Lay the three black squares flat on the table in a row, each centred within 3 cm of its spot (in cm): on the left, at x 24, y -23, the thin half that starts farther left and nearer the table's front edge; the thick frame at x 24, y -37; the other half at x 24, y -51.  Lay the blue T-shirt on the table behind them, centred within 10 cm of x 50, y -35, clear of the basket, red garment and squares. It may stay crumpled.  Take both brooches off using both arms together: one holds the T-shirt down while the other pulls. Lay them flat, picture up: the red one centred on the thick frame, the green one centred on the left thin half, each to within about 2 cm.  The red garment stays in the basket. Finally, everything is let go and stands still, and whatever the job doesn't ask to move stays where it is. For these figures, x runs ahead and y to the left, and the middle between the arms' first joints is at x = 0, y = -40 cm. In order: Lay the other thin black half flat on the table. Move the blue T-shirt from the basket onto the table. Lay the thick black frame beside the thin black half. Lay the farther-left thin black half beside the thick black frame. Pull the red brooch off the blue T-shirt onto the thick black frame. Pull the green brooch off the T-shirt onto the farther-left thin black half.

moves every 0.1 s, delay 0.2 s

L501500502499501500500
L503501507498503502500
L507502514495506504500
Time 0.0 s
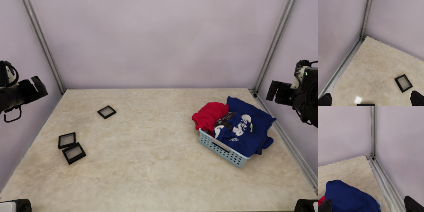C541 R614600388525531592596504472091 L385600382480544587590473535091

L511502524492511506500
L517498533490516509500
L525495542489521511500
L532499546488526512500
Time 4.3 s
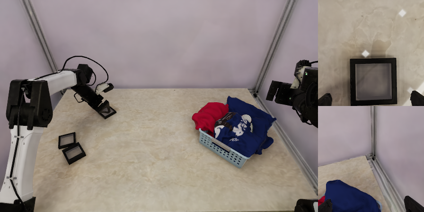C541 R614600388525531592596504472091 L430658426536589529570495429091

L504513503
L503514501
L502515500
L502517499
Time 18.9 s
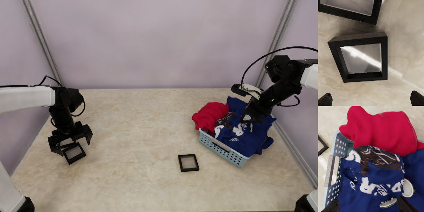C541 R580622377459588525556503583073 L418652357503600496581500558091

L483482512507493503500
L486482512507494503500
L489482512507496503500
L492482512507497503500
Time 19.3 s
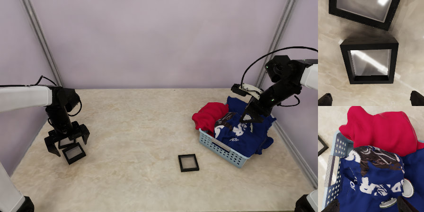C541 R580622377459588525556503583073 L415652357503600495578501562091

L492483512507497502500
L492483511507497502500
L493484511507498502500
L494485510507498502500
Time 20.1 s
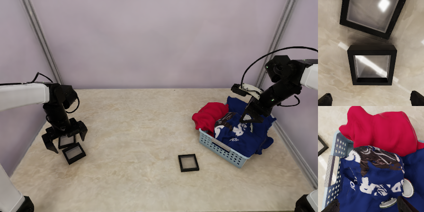C541 R580622377459588525556503583073 L413649360500600499577500564091

hold
hold
hold
hold
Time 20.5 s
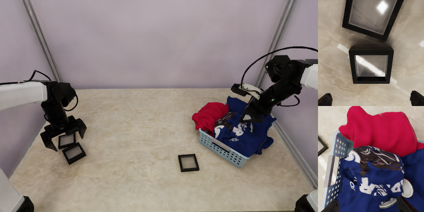C541 R580622377459588525556503583073 L413647360500600501576499565091

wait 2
R500514504500499499500 L501511498
R500529508 L501521497
R500542510500498499500 L501530495
R500543506 L501532493
R499537506 L501531496
R498529506502498500500 L502529500
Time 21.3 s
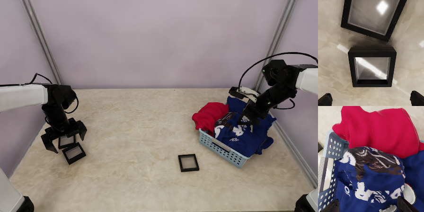C541 R580631379459588524556504583073 L413652359500600500576500565091

R497526505502498500500 L502529500
R496526502 L501529497
R496522501 L501527496
R497519500 L501524495
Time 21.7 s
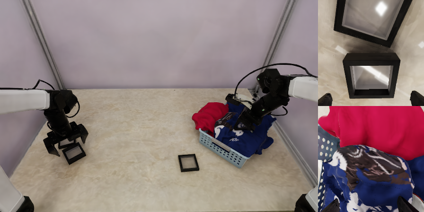C541 R579638382459588525556502583073 L413656360500600502576498565091

R498517499 L501522495
R499517497 L501522494497501500500
R498517496 L501522493497501500500
R498517496 L500522493496501500500
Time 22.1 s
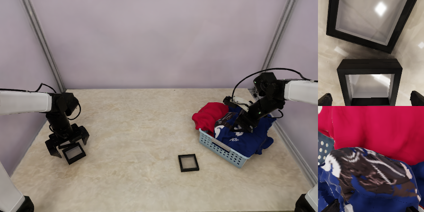C541 R578641383459587526555501583073 L413659361501600503576497565091

R499515495 L500520493496501500500
R499512495 L500518493496501500500
R499511494 L500516492496501500500
R499510493 L500515491496501500500
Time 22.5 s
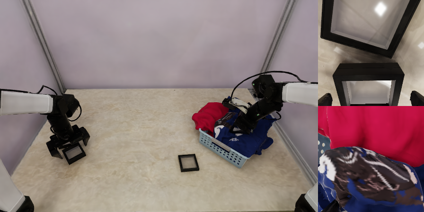C541 R578643384459587527555501584073 L413660361501600503576497565091

R499510493 L500515491496501501500
R499510493 L500513492496501500500
R499510493 L501508495
R499510492497499499500 L501502499
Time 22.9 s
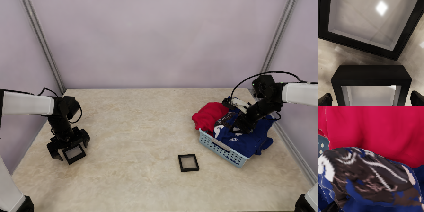C541 R578643384459587527555500584073 L413664359500600500576500565091

R499509491496499500500
R499508491496499500500
R499507491496499500500
R499506491496499500500
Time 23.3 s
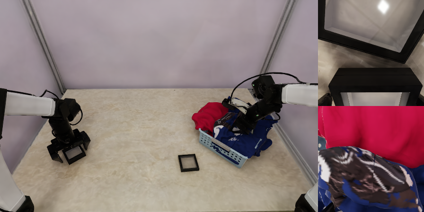C541 R578644384459587528555499584073 L413664359500600500577500564091

R499505492496499500500
R499505493496499500500
R499504493497499500500
R499504493497499500500
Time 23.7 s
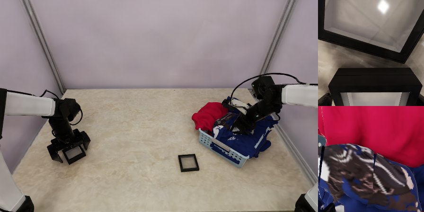C541 R578644384459587528555499584073 L413664359500600500577500564091

R499504494497499500500
R499504494497499500500
R499503495
R499503495
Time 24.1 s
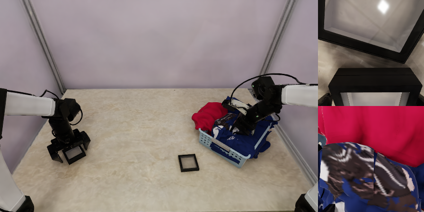C541 R578645384459587528555499584073 L413664359500600500577500564091

R499503495
R499503495
R499502495
R499502495
R499502495
R499502495
R499502495
R499502496
R499502496498500500460 L500499501501500500467
R499502496498500500460 L500499501501500500467
R500503497498500500460 L500499500501500500479
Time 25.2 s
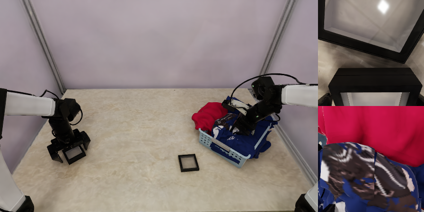C541 R578645383459587527555500584059 L413664359500600500577500564079

R502499502501501500466 L500499500500500500490
R503496506503501500471 L500499500500500500490
R503496506503501500483 L500499500500500500490
R503496506503501500483
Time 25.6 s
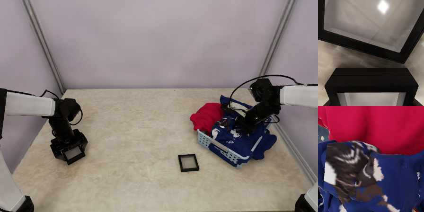C541 R577646381458588523554504584018 L413664359500600500577500564069

R502496506503501500483
R505472504505503501490 L504478500501505500490
R507448502507504502490 L508456500501510500490
R507434502508505502490 L519451499501513500490
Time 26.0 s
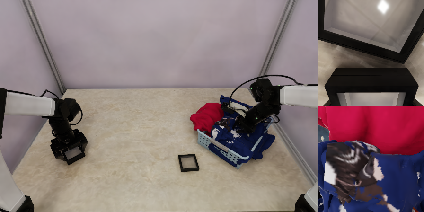C541 R577646381458588523554504584018 L413664359500600500577500564069

R505422505510505503490 L531456500501514500490
R505422507511506503485 L538471493498514501490
R505438507510506503485 L529486489495510501490
R503438509511506504485 L529492491496507501490
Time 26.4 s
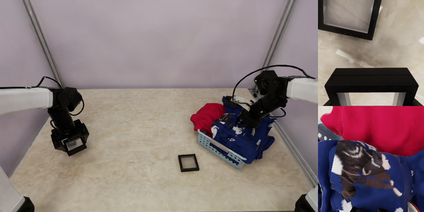C541 R577633379458588523554504584016 L420651361501600504585497553069

R501435510512506504490 L532497494498506501490
R499426514514506504490 L541499494498507501490
R498431514515506504490 L535500497499505501490
R497431512515506504490 L534503498498504501490
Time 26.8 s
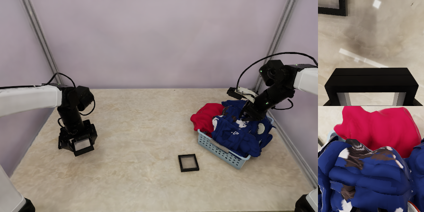C541 R577623379458587525557504582016 L430649358501600503590498543069

R496431509514506504490 L535504498498503501490
R494425510514506504490 L542503498498504501490
R494433511514505504490 L536503498498504501490
R487439514514506504490 L536503498499503501490
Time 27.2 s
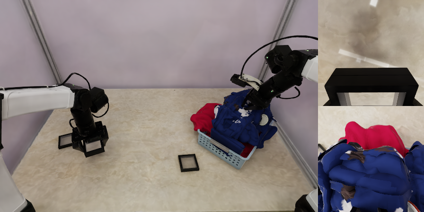C541 R577610380457585530560502580016 L441649357501600502593498536069

R480448515512507504490 L536503497498503501490
R473446519512508504490 L544503496498505501490
R479453520513507504490 L535504496498504501490
R477462525512509504490 L534504496498504502490
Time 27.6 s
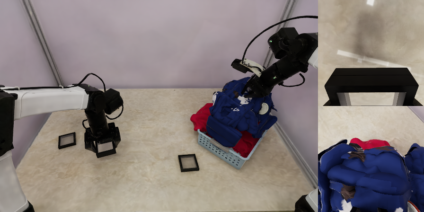C541 R571598381456583535561499579016 L453649356501600503596498529069

R474471527512510505490 L533504495498504502490
R465472533513511505490 L542504496499505502490
R469471531515510506490 L536505495499505502490
R469467536517511507490 L534505494498504502490
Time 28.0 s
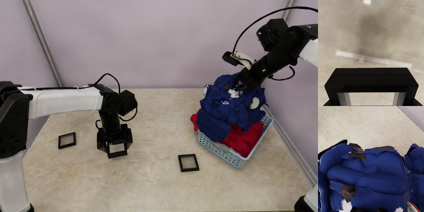C541 R562597384457583536564501577016 L464649355502600502598497522069

R469464539519512507490 L534505495498504502490
R462463543519512508490 L540504496498505502490
R467464539519510508490 L535506494498505502490
R466464538518510509490 L533509493498505503490
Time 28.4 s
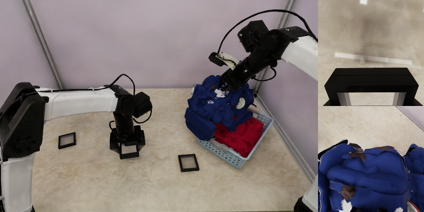C541 R551598388458582539568499574016 L475649355503600503599497515069

R467462539519511509490 L532511492498505503490
R460460542520512510490 L538512493498507503490
R465460538519510510490 L532512493498506502490
R465464536519510510490 L522523493498503503490
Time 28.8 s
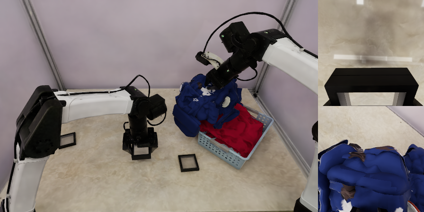C541 R541600393459581543571498570016 L486650354503600502600497507069

R465465536519511510490 L512533495498501503490
R460465538520512511490 L512542497499500503490
R464463535519510511490 L511540497
R464467533517508512490 L508532496
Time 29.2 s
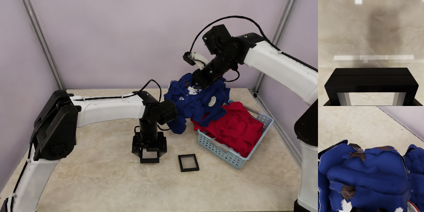C541 R530603398461579547574497567016 L491655353501600501600499503069

R466469533516506513490 L504521496
R462471534517505513490 L502514498
R466469530516504513490 L501513498
R464472528516503513490 L500513497
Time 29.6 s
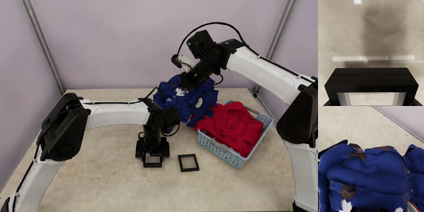C541 R520609402460578548575498566016 L493660352502600501600498502069

R463473527516502513490 L500513497498499502490
R459474529516502514490 L499512497
R464470528516502514490 L499509497
R463473527515502514490 L500505498
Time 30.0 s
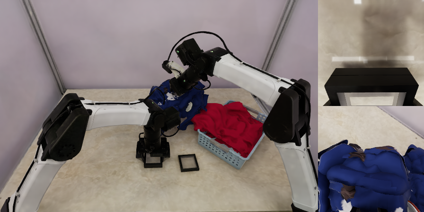C541 R511616404458578547574499568016 L493662352501600501600499503069

R463476527515502514490 L500501498
R459479528515501515490
R463476526515501514490
R465481524513501513490
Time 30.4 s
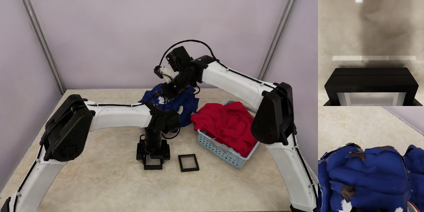C541 R503623406456577547573500569016 L493663352500600500600500503069

R468482525512502513490
R466486527512502513490
R470481525512502512490
R473487523511502511490
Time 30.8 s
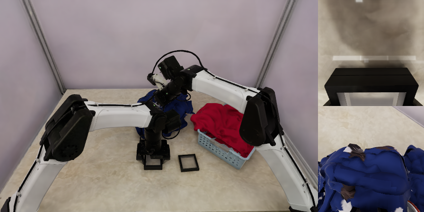C541 R497633408455577546572501570016 L493664352500600500600500503069

R476489523511503510490
R476491524511503510490
R478487524511503510490
R479485524511503510490
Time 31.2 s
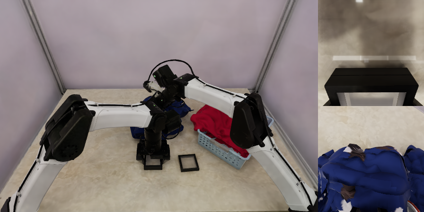C541 R493644409456578544571502570016 L493664352500600500600500503069

R480481522511503510490
R481486521510503508490
R483490520509503507490
R485492518509502506490
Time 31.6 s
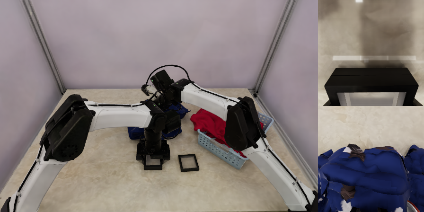C541 R490648411454577544572503570016 L493664352500600500600500503069

R489495515507502504490
R491498514507502503490
R491500514507503503490
R494504512506503501490
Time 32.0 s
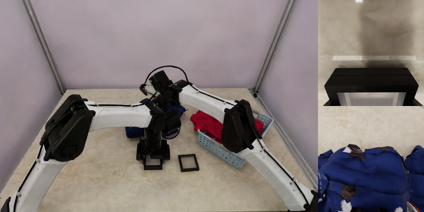C541 R487648413451575545571504570016 L493664352500600500600500503069

R494506512506503501490
R494506513506503501490
R495505512505503501490
R495505511505503500490
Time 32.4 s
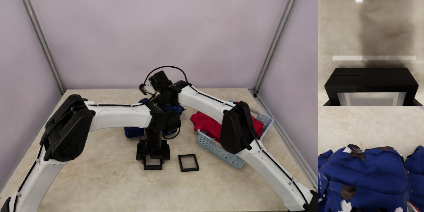C541 R486648413451574545571505570016 L493664352500600500600500503069

R497505510505503500490
R499505509505503499490
R500506508505503498490
R501504508504503498490
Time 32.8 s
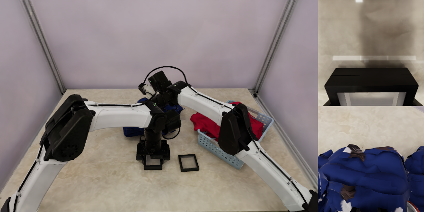C541 R485648414449573546571506570016 L493664352500600500600500503069

R501503507504503498490
R501503507504503498490
R502503507504503498490
R502503507504503498490
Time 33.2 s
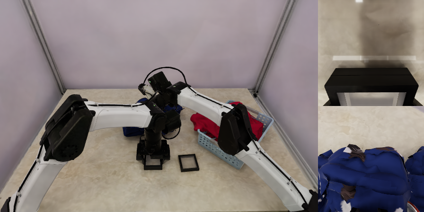C541 R485649415449572546571506570016 L493664352500600500600500503069

R503504506503502498490
R504505505502502498490
R505506504
R506506503
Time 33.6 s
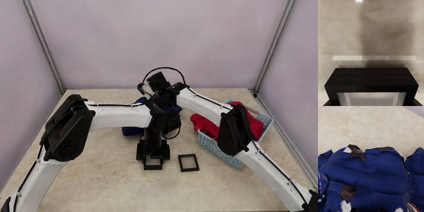C541 R484648415449571549572503569016 L493664352500600500600500503069

R506506502
R504505500
R503504498497499499490
R502504497497498499490
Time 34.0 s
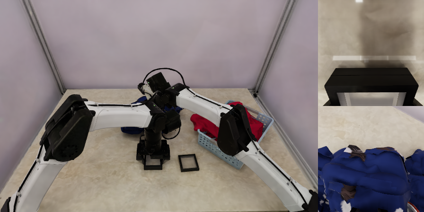C541 R484648417452570552574501567016 L493664352500600500600500503069

R502503497497498499490
R502503495497498499490
R501502495497498500490
R501501495498498500490
